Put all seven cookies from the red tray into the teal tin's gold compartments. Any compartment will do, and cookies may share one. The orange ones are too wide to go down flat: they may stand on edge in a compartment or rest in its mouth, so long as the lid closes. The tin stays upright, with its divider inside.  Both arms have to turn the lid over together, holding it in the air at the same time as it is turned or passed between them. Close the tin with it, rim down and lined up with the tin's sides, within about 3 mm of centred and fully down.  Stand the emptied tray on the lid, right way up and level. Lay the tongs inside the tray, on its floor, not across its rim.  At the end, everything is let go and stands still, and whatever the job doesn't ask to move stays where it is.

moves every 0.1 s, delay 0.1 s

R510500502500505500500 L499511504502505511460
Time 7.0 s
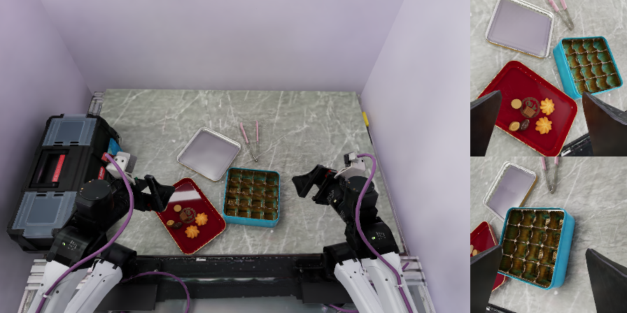C559 R554692349469538587587548510090 L452683339546532582587464465089

R520500505500510500500 L497522507504511523460
R525500506500512500500 L495538511504517534469
R525499506501512500500 L494547514503522541495
R521498505501510500500 L492551513503525542500
R518498504501509500500 L492549511503528542500
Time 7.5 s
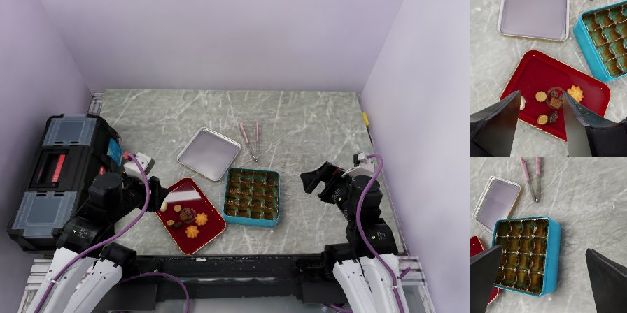C559 R561692351480539590588548498090 L451695342546547575588491453047

R518498504501509500500 L492546508503530538500
R519499504501510500500 L492542506503531535500
R514499503501507500500 L494534504503528527500
R509498502501504500500 L495526503503523520500
R504499502 L497522505501520515500
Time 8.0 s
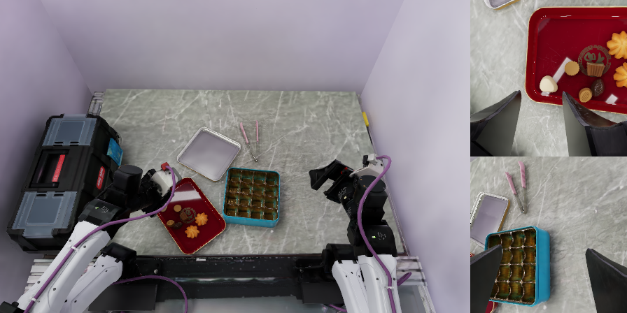C559 R567692353490539592587548489090 L447714343542570558564523426047

R502498501 L498524506498517513500
R501499501 L497534509489511510500
R500498501 L496542509482506508500
L496536508483502505500
L499524508488500502500
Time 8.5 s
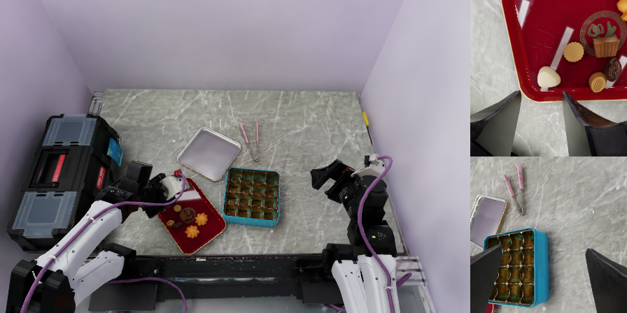C559 R568692353491539592587548487090 L444729344535585538548519414047

L503502510
L505491513503500497500
L505488511504500496500
L504488510503500497500
L504489508503500497500
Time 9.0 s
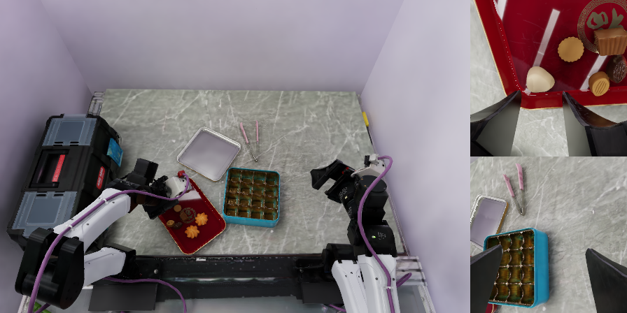C559 R568692353491539592587548487090 L444735344532590531548512413047

L504489508502500497500
L504491506502501497500
L502494503
L501498499
L500500498
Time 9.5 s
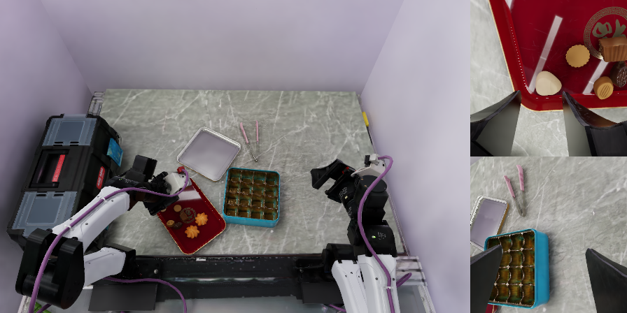C559 R568692353491538592587548488090 L444733347535588533548514413047

L500500498
L500500498
hold
hold
hold
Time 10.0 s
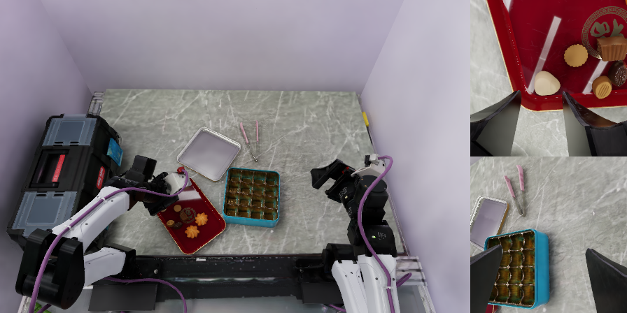C559 R568692353491538592587548488090 L445733346535588532547513413047

hold
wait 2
L501509502495505503500
L503517503490511505500
L503524504487509505500
L502525502486506504500
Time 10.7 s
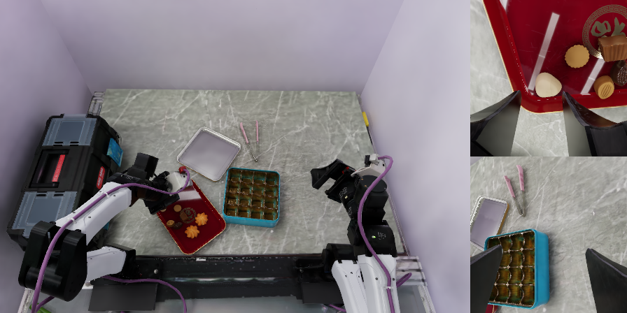C559 R568692353491538592587548488090 L445735347534590526543510410047

L500519497490503503500
L500513496493502502500
L500508496496501501500
L500506496497501500500
L500504497
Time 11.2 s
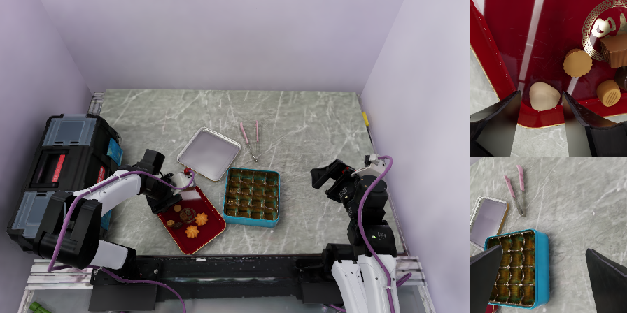C559 R568692353491538592587548488090 L445741347532594515540501409047

L501504497
L500504497
L500504497
L500504497
L500502498
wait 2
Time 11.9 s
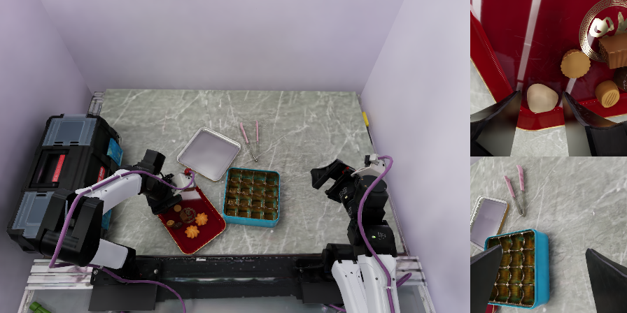C559 R568692353491538592587548488090 L445742347532594514540500408047

hold
L500501500500499500460
L500501500500499500460
L500501500500499500467
L499501499500500501468
L499501499500500501468
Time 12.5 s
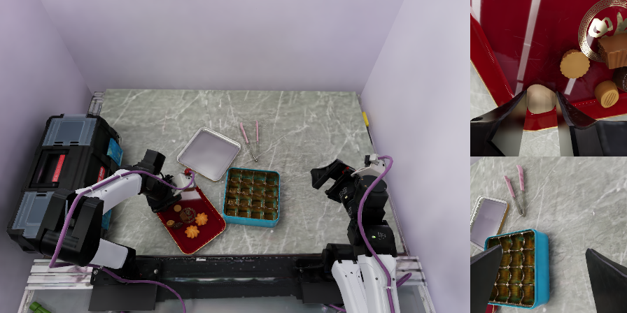C559 R568692353491538592587548488090 L445742346532594513540500408032

L499500499500500501468
L498488496503499500490
L497475493506499499490
L504453495514499497490
L511437496519500495490
L535445498514505496490
L557459502507509498490
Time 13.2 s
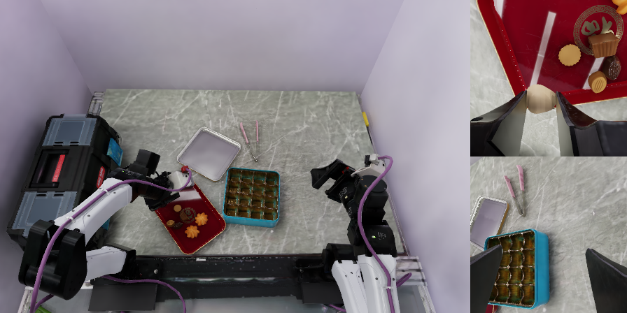C559 R568692353491538592587548488090 L448728346537589527539512409032

L572479503499513502490
L575492503495513504490
L573496502495512505490
L574489504497512503490
L576487506497513502490
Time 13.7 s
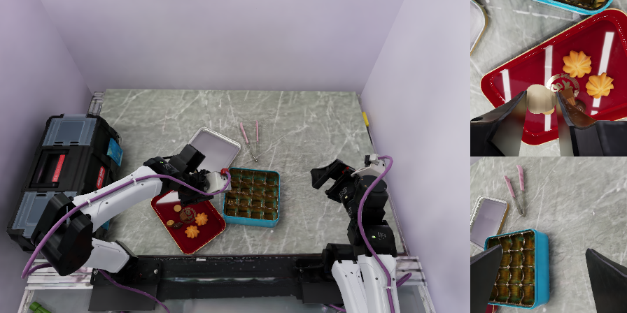C559 R568692353492538592587548488090 L477722346541590514514509401032

L577489506497513502490
L572498504497512502490
L568504501497511502490
L551508499497508502490
L538509499498506502490
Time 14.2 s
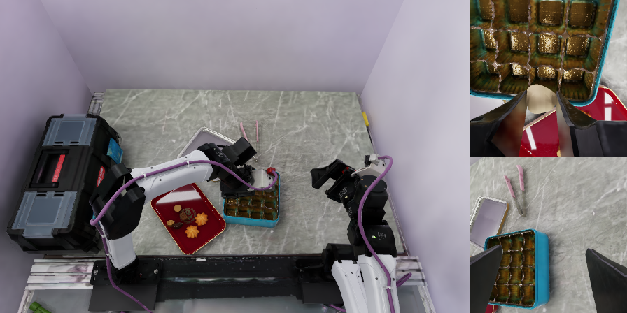C559 R568692353492538592587548488090 L507721350541591504495506400032

L519504498
L509499498
L504495498
L504494498
L504494498
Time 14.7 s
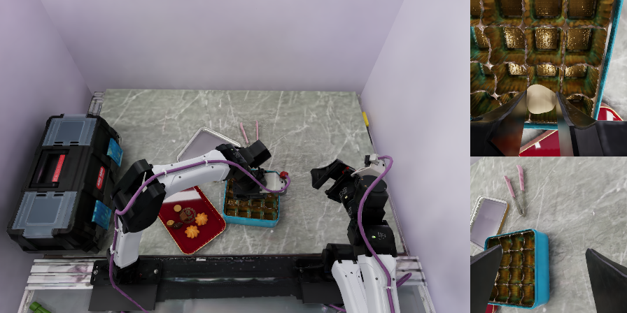C559 R568692353492538592587548488090 L514724349539592501492504400032

L504494498
L504494499
L503495500
L502496499
L500498499
hold
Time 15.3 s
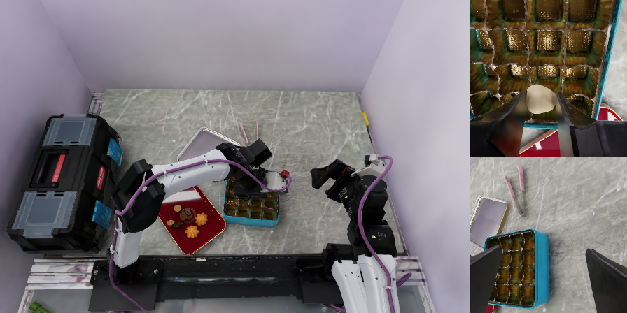C559 R568692353492538592587548488090 L514723349540592501491505401032

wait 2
L501507499499499500490
L502515498497500502490
L502521499497500503490
L502527499496500504490
L500527499496500505490
L500524499497500504490
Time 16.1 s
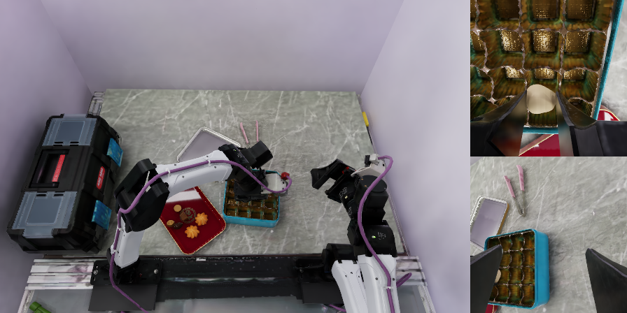C559 R568692353492538592587548488090 L514727349537593499492502400032

L501515500
L502510500
L502509501500500500514
L502509501500500500509
L502509501500500500508
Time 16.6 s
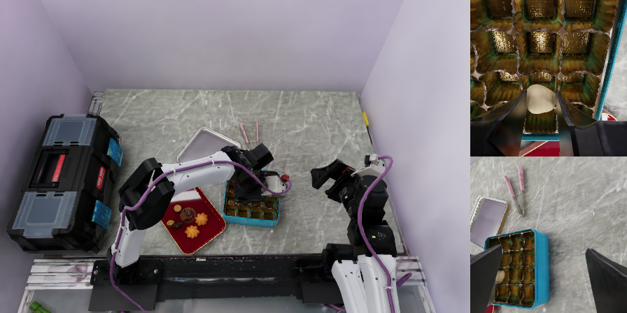C559 R568692353492538592587548488090 L514730348535594497492500400037

L501509500
L500509500
L499509499
L497507498
L497492499501501499500
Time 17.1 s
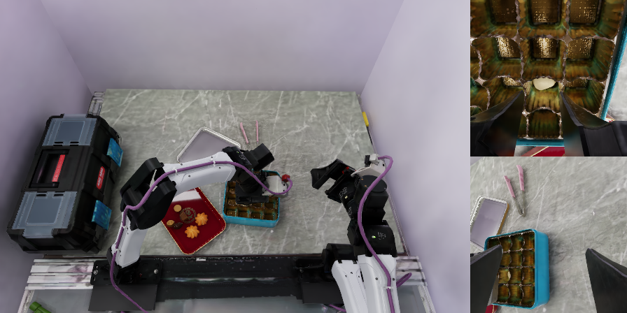C559 R568692353492538592587548488090 L515731349536593498492501400041

L498476500504502495500
L483464500510507492500
L466453499515512489500
L444456497519518490500
L434463502521520490500
